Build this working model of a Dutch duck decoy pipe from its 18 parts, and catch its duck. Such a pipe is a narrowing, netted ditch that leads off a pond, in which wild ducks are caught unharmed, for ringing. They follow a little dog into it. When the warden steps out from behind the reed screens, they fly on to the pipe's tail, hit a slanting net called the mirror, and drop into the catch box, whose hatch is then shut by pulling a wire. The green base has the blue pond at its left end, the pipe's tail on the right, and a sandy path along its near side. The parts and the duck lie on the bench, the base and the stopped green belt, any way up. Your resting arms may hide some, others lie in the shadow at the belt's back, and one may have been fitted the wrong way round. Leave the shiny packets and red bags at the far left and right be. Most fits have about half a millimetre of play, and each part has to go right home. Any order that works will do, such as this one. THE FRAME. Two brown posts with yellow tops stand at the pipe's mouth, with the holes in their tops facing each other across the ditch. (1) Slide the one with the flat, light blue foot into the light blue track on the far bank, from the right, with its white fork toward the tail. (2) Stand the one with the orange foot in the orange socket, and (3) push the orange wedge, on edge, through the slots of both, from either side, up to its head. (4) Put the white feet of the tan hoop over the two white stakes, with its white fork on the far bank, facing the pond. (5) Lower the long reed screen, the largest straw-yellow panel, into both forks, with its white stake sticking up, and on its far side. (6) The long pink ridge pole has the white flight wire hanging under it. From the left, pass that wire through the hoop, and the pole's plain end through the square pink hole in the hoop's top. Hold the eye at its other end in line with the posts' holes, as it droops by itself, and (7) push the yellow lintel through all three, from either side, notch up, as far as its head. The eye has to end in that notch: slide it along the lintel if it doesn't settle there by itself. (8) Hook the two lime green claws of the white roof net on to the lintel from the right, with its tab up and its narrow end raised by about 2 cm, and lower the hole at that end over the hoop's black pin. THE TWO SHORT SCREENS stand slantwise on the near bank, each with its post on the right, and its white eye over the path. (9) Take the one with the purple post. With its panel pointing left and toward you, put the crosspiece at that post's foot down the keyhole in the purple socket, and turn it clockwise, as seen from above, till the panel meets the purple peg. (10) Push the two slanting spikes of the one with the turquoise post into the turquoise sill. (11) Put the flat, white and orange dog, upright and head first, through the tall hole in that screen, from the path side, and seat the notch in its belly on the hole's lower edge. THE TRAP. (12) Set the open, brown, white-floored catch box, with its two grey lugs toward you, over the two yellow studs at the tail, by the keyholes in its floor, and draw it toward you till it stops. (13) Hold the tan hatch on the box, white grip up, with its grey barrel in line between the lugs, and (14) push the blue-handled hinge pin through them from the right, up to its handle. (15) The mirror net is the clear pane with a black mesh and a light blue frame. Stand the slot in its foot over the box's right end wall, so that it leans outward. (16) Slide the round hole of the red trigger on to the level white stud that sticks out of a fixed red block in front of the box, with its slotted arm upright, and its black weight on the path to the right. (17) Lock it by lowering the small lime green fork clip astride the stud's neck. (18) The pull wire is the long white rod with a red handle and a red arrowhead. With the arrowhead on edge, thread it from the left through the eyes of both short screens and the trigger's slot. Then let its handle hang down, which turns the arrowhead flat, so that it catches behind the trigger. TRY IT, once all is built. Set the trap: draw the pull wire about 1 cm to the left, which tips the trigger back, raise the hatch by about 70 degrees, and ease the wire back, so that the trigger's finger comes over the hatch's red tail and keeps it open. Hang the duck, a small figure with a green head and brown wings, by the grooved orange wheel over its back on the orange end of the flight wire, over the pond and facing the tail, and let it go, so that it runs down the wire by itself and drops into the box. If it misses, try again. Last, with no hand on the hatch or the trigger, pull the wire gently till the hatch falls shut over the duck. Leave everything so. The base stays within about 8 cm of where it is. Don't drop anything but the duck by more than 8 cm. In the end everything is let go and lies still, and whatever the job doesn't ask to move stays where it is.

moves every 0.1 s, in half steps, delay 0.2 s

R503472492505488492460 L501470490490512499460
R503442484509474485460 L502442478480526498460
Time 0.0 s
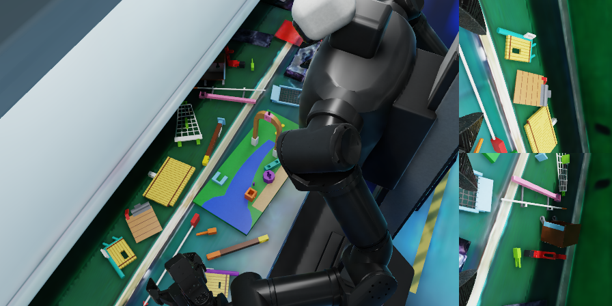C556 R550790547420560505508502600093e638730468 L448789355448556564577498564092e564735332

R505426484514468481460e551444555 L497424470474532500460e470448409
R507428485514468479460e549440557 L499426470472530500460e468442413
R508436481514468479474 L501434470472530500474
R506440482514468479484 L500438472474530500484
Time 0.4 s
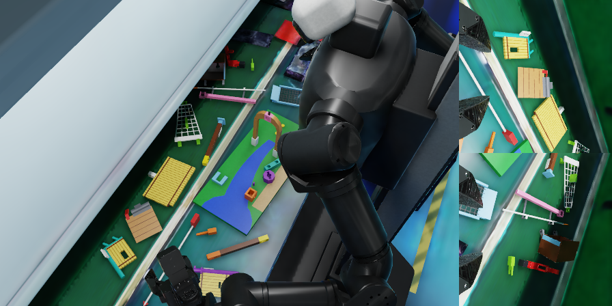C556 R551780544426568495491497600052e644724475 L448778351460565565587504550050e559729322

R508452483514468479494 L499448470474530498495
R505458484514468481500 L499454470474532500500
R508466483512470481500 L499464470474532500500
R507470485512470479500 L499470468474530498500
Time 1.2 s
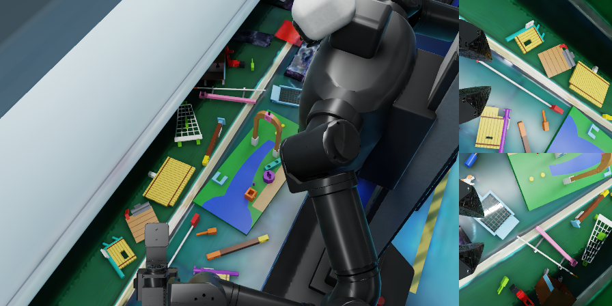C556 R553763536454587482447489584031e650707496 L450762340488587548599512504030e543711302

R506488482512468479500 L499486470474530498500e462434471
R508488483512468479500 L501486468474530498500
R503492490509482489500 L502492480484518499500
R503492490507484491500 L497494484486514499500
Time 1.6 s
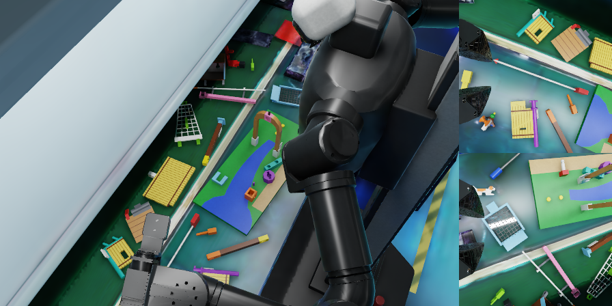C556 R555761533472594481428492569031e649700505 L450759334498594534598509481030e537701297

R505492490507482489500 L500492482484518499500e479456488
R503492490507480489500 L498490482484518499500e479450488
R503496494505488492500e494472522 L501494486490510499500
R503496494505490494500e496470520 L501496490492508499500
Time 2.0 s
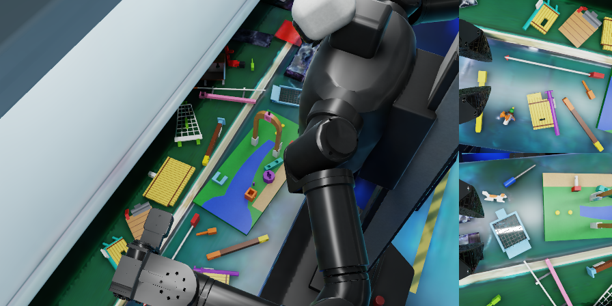C556 R556759531482597483419495559031e647696511 L450757331502597523595506468030e533695295

R503496494505490492500 L501496488492510499500
R503494492505488492500 L499494488490512499500e486468495
R503494494505488492500 L499494488490512499500e486464495
R503494494505488492500 L499494488490512499500
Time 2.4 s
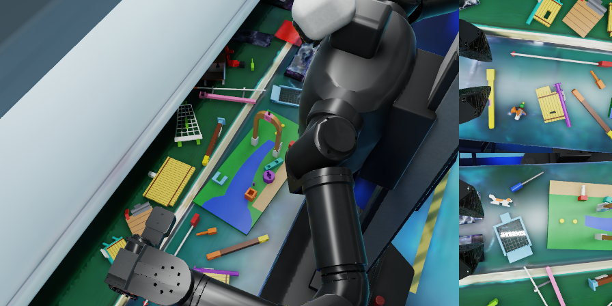C556 R556759530488598484415498552031e645691515 L450756329504598517592503461030e531691295

R500496496503490494500 L499496492494508499500
Re497482508 L498498496
Re502484502 Le498488498
Le498488498
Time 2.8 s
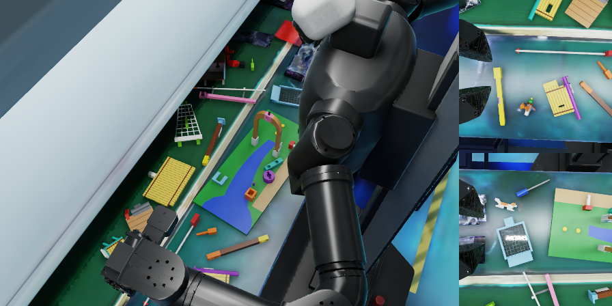C556 R556758529493599486411500546031e644689518 L450755327506599512589500455030e529687294

hold
hold
hold
hold
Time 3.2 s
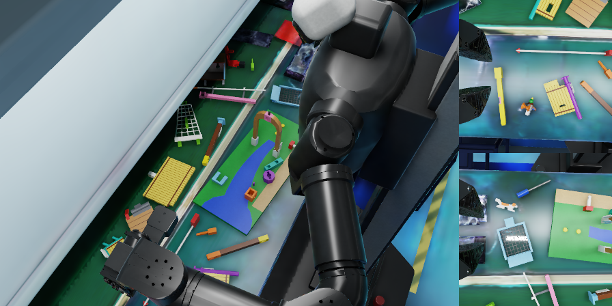C556 R556758529493599486411501546031e643688518 L450755327505599512589500455030e528685294

hold
R493510491489506509500 L512510527510496497500
R483520482478512518500 L523520554523490492500
R491518487483510513500 L522518542519492492500
R489518487481508512500 L523518540519494494500
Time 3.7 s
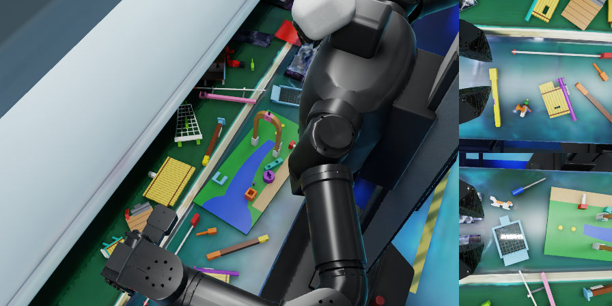C556 R555759527488598481412499548031e644689517 L451756330507598517590501457030e529686294

R481520482474510518500 L525520554527490492500
R491518489481510512500 L523518540519492492500e508498499
R491518489483510513500 L523518540519492494500e508500501
R484520480476512518500 L527522555525492492500
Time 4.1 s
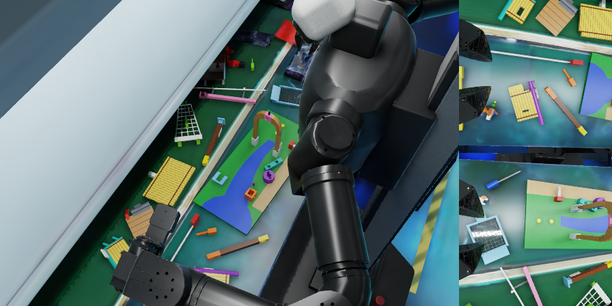C556 R552762524477592468416497554031e646693513 L455760340510594533593503462030e531688294

R491518487481510512500 L525518540519494492500
R489518487481508512500 L523518540519494492500
R481520482476510518500 L525520554525490492500
R489518489481510510500 L523518540519492492500
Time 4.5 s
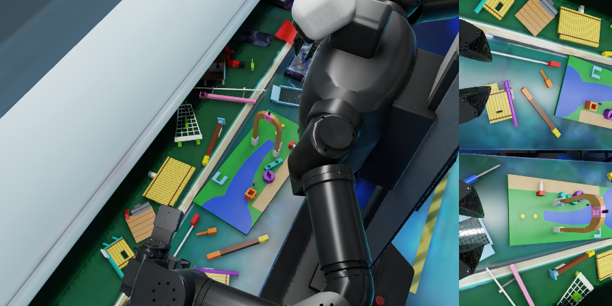C556 R549766521465584458420497559031e647696510 L460763349513588546594504467030e532689294

R489518487481510512500 L524518542519492492500
R481520482476512518500 L525520556525490492500
R491520487481510512500 L525518540519494494500
R489518487483508511500 L521516536519494494500
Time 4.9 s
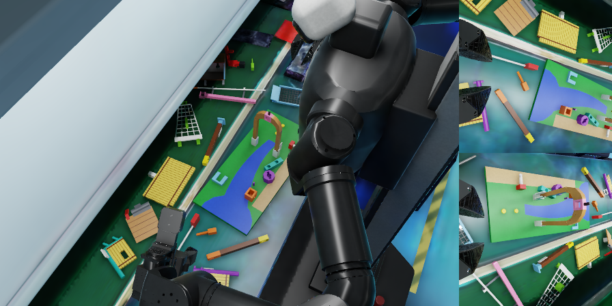C556 R546769519454573449424497565031e647700508 L464766359513579560596503474030e534691294

R485516485481508514500 L518516542521492492500
R489518485481508512500 L523520540519492492500
R493512493489506507500 L514512523510496495500
R496504498 L512508519508496497500
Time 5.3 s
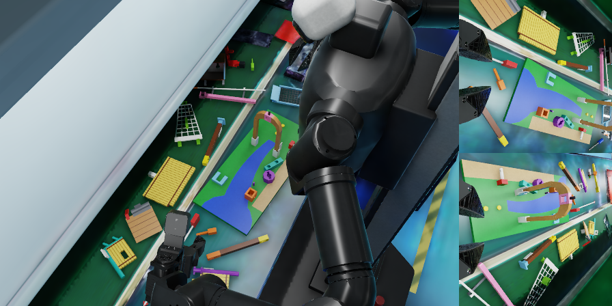C556 R544772516444561443428499570031e646705505 L468770367514569571598502479030e535694295

L508506523510496497500
L512508523510496495500
L509508517508498497500e507518507
L507506515506498499500e508518505
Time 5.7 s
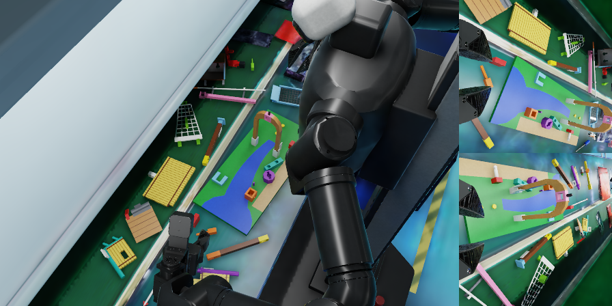C556 R543773515442558443430500571031e646707504 L470771372514564576598501482030e536696296

L505504512506498499500
L507504511506498499500
L505504510506498499500
L505504510504498496500
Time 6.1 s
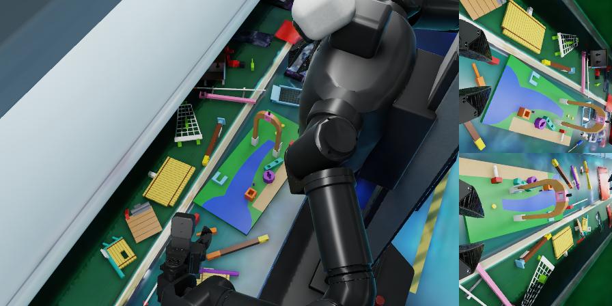C556 R543773515442558443430500571031e646707504 L471772375513560579598501483030e537699297

L503504508504498498500
L502502504
hold
hold
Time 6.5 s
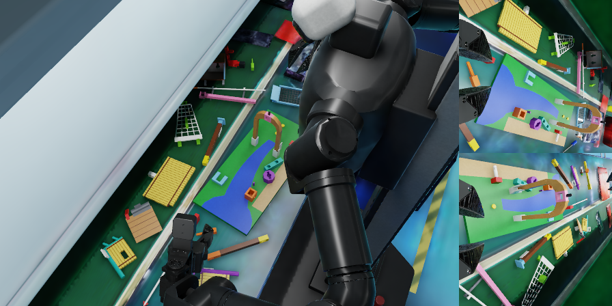C556 R543773515442558443430500571031e646707504 L472773376513557581599500484030e537700297

hold
R482504474489496507500
R464510451480492516500
R473512460483492513500
R473512462483494513500
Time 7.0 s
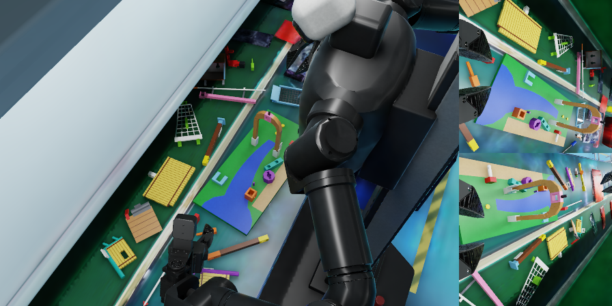C556 R541773512440552439429500570031e644709505 L472773376513557581599500484030e537700297

R464512451480492516500
R473512460483494511500
R471510461483494513500
R464510451480492516500
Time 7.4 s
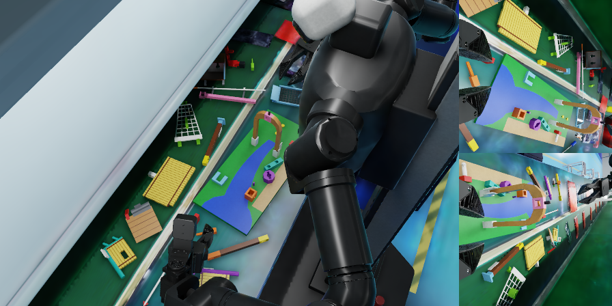C556 R535775503439538430425501566031e638718505 L472773376513557581599500484030e537700297

R471512459483494511500
R471508465485494513500
R471508463485492515500
R471510459483494513500
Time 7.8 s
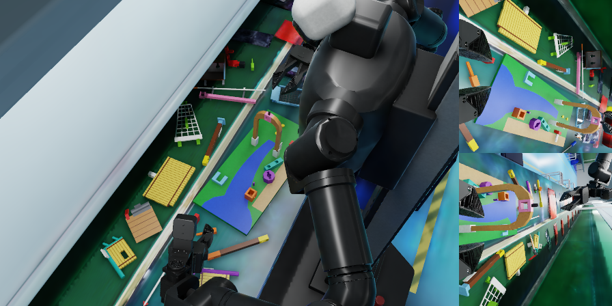C556 R529777494440523424422501562031e631726502 L472773376513557581599500484030e537700297

R482506478491498507500
R485506483493498505500
R487506483492496505500
R486506481492496505500
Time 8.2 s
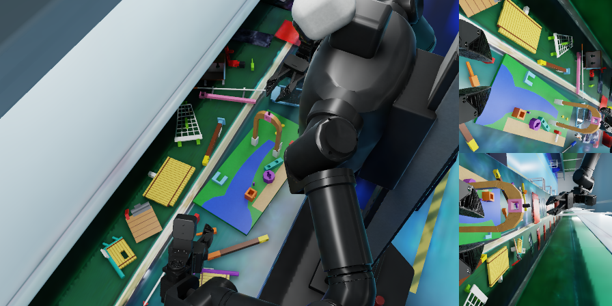C556 R524778488441512420420500559031e624734499 L472773376513557581599500484030e537700297

R487506485494498503500
R491504487494498503500
R495504490496498504500e487502509
R495504492496498502500e489500513
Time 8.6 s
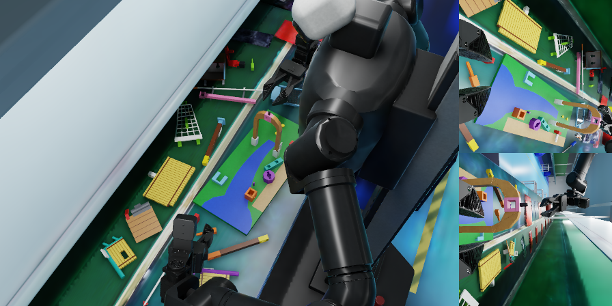C556 R521778485442505418418501558031e620737497 L472773376513557581599500484030e537700297

R497506492496496502500
R495504492
R495504493498500502500
R498502496
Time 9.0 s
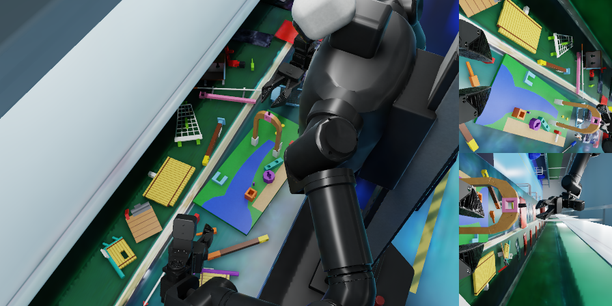C556 R520779483444501417417500556031e617738498 L472773376513557581599500484030e537700297

R500504498e499496508
Re499496510
R502504500
hold
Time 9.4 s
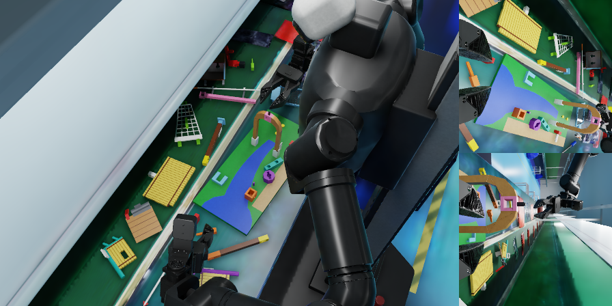C556 R519779482444500417417500556031e616738498 L472773376513557581599500484030e537700297

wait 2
R490520481
R479534466
R475534460
R486516479
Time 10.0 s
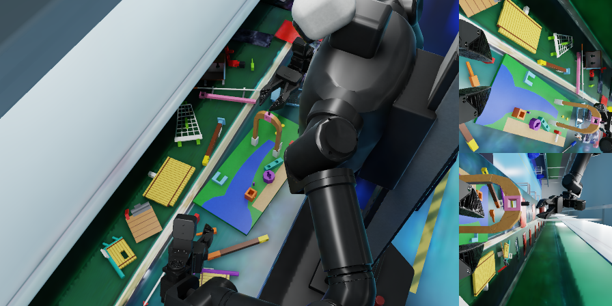C556 R518781480444501417417500556031e615739498 L472773376513557581599500484030e537700297

R487514483
R487518483
R486518479
R489514485
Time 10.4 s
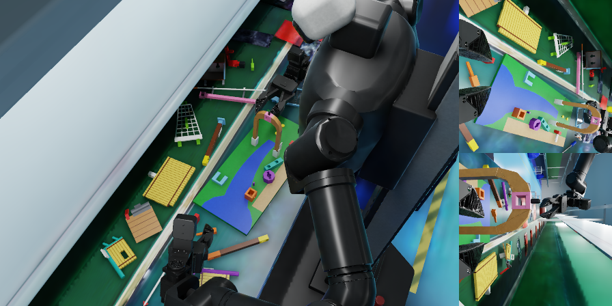C556 R515786475444501417417500556031e611742495 L472773376513557581599500484030e537700297

R491512487
R493510489
R495508492e491500507
R495508492e491500509
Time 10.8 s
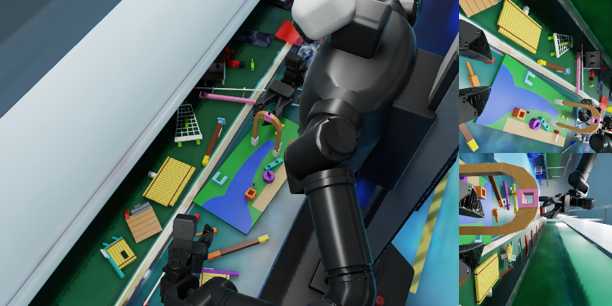C556 R513789472444501417417500556031e609743493 L472773376513557581599500484030e537700297

R497510492
R495508492
R495506493
R498504496
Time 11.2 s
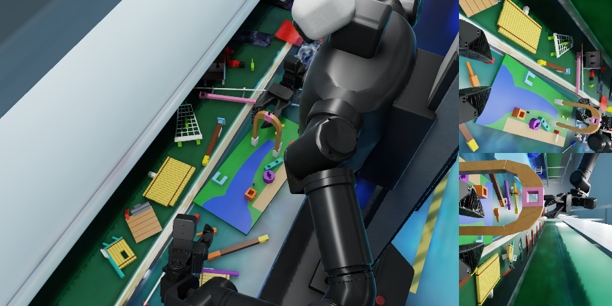C556 R512790471444501417417500556031e607744494 L472773376513557581599500484030e537700297

hold
R500500498500500500482
R500500498500500500482
R500500498500500500486
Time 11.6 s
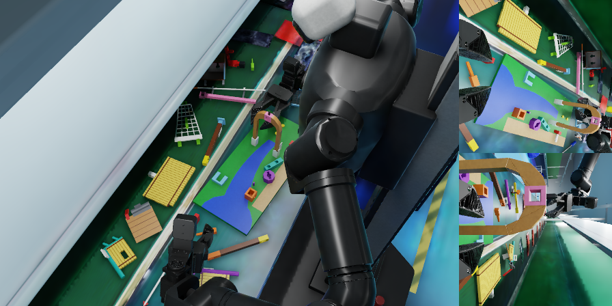C556 R512791470443501418418500557029e606744493 L472773376513557581599500484030e537700297

R500500498500500500494
hold
hold
hold
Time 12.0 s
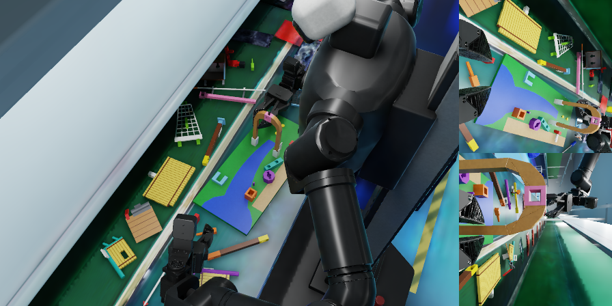C556 R512791470443501418418500557014e606744493 L472773376513557581599500484030e537700297

hold
R500500500500500500487
R500500500500500500487
R500500500500500500490
R500500500500500500490
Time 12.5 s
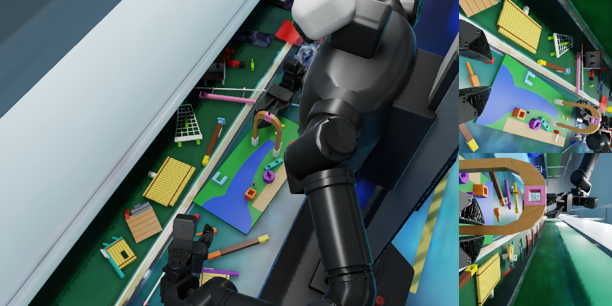C556 R512791470443501418418500557012e607744493 L472773376513557581599500484030e537700297

R500500500500500500490
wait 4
R500496500
R500490500
R500486500
R502486500
R502492500
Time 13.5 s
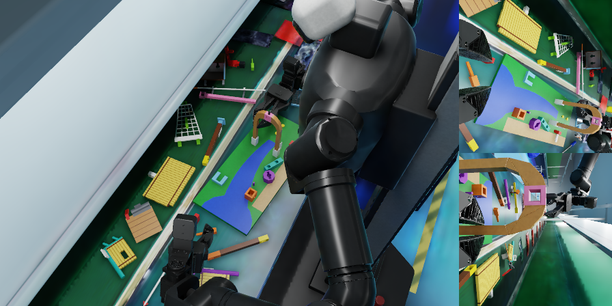C556 R512790470443501418418500557012e607744493 L472773376513557581599500484030e537700297

R500496500
hold
hold
R500470502
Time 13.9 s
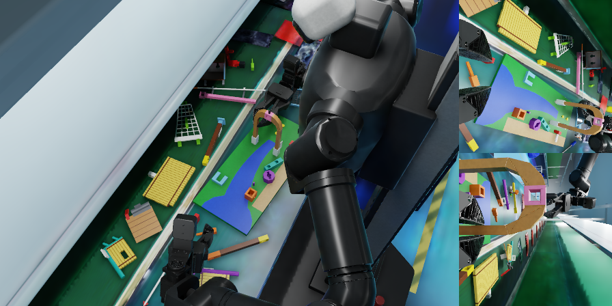C556 R512789470443501418418500557012e609743494 L472773376513557581599500484030e537700297

R502440502
R494442497508494495490
R486460495519490486490
R479474492528486482490
R479484488530486483490
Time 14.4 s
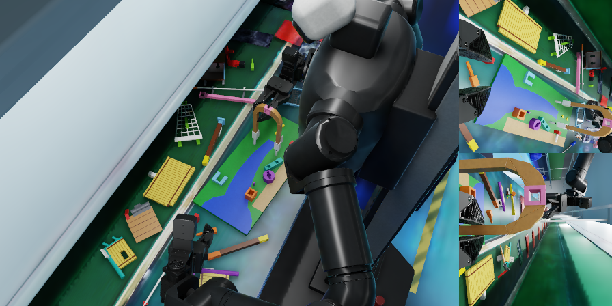C556 R511781469445506417416502555012e615739499 L472773376513557581599500484030e537700297

R473492486532486483490
R471496483532486483490
R469498483532486483490
R468502481531488485490
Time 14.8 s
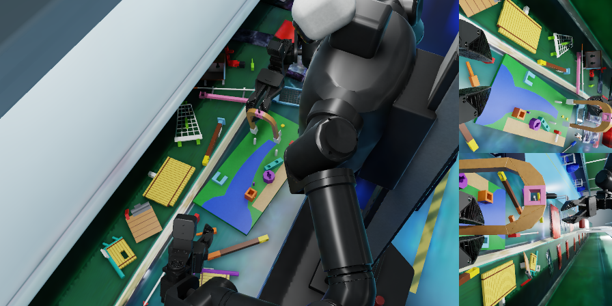C556 R506780467456532416412505548012e615733509 L472773376513557581599500484030e537700297

R468506481533488487490e448504522
R472510479533490485490
R474510478533492487490
R478512476535492487490
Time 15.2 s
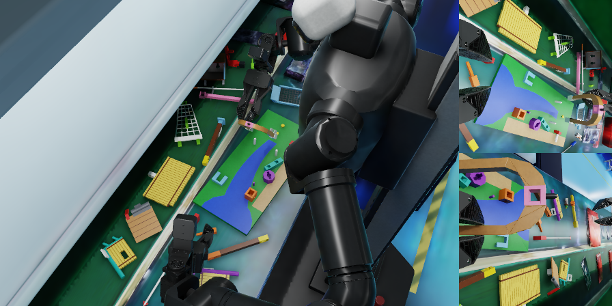C556 R501783465468557424410507543012e607732515 L472773376513557581599500484030e537700297

R486516477535494487490
R492518477535496489490
R499524484535500489490
R503524488531502491490
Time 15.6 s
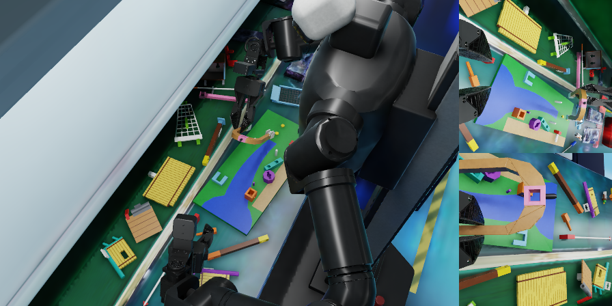C556 R498788462478578441410506542012e594733517 L472773376513557581599500484030e537700297

R503516490520502496490
R501514494514502497490
R500514502512504497490
R500512504510504499490
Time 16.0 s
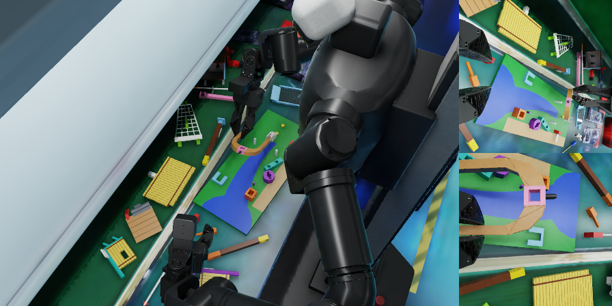C556 R499793460481589458411503546012e585734517 L472773376513557581599500484030e537700297

R500510504508504499490
R500510504506502499490
R498508504506502499490
R497510506508504499490
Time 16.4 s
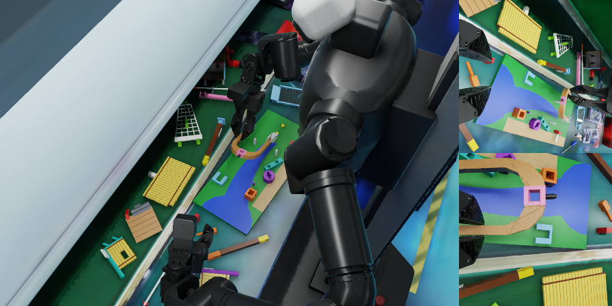C556 R499796461482592464412502548012e582735516 L472773376513557581599500484030e537700297

R498510504508504499490
R500506502
hold
R496500504
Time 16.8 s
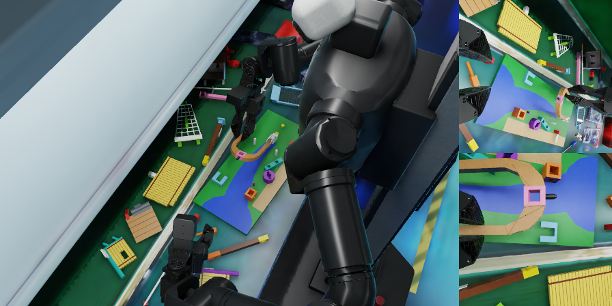C556 R499797462482593469414500550012e580735515 L472773376513557581599500484030e537700297

R496500504
R496498502
R498498502
hold
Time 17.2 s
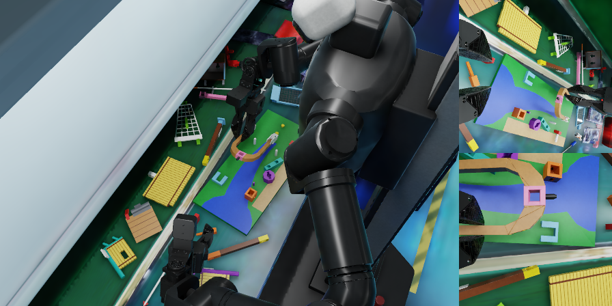C556 R499798462482593469414500551012e580735515 L472773376513557581599500484030e537700297

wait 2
R500520500
R500542500498500502490
R502550498
R504548498
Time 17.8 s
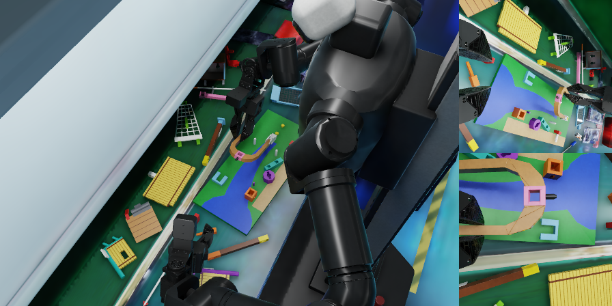C556 R498800462481593469413499550012e580735515 L472773376513557581599500484030e537700297

R502528496
R502522496
R501524494
R500518496
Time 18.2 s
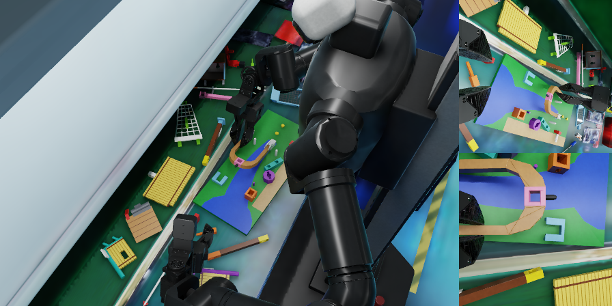C556 R498807462481593469414499550012e583737512 L472773376513557581599500484030e537700297

R502518496
R502520496
R502522496
R502514498
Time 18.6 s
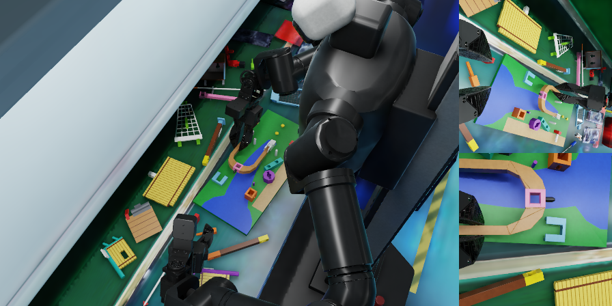C556 R498810461481593469414499550012e583738511 L472773376513557581599500484030e537700297

R502512498
R502512496
R502514496
R502514496
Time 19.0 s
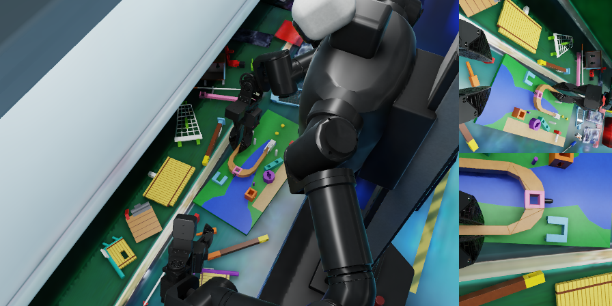C556 R497812460481593469414499551012e583739510 L472773376513557581599500484030e537700297

R502514496
R502510496
R502506496
R502504496
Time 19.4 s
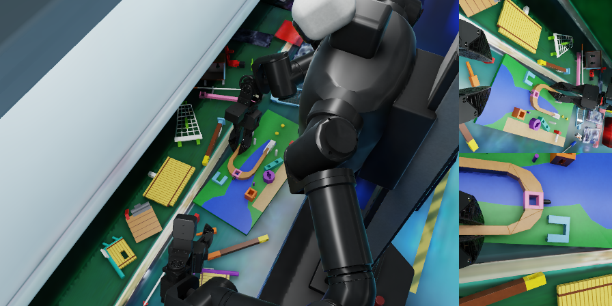C556 R497814460481593469414499551012e583739509 L472773376513557581599500484030e537700297

R502504496
R502502498
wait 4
R502500498500500500514
R500500498500500500509
R500500500500500500507
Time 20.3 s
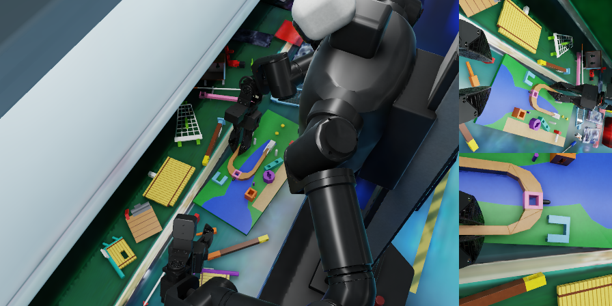C556 R497815460481593469414499551012e583739509 L472773376513557581599500484030e537700297

R496498504
R498498504
R498498504
R499474506
R503450508
R503436508
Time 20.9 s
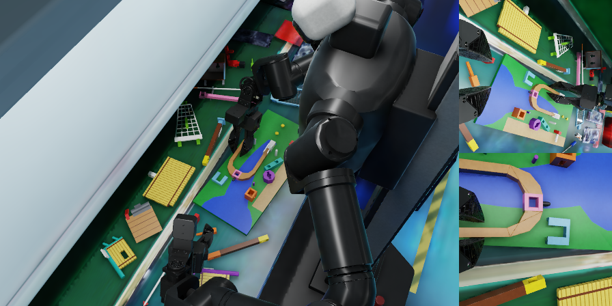C556 R498815460482593468414500551019e583739510 L472773376513557581599500484030e537700297

R503438508498498502500
R502462504
R498486504
hold
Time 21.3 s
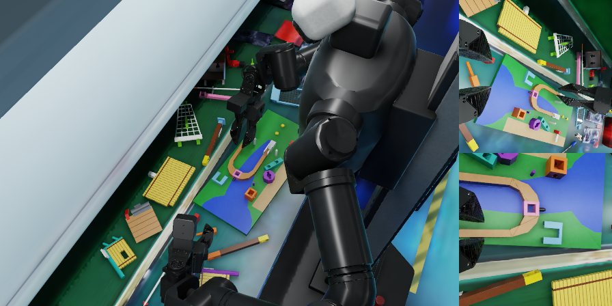C556 R499804461481593468414500550019e583737513 L472773376513557581599500484030e537700297

hold
R503500530500510502515
R507500561498522504515
R509502575498528504511
